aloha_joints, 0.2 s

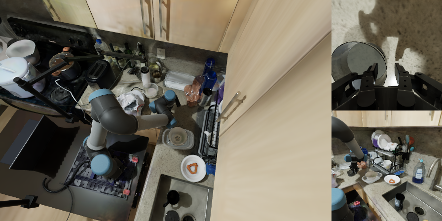R joints -196 -61 106 -137 -83 14, 614 -10 43, 7 11 -99, -50 -85 -13, 31. Camera 144 -368 1198, 35 28 -89, 64 -77 1
[-3.428, -1.063, 1.847, -2.387, -1.450, 0.248, 0.37]

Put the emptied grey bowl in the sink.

[-3.427, -1.063, 1.845, -2.383, -1.450, 0.249, 0.00]
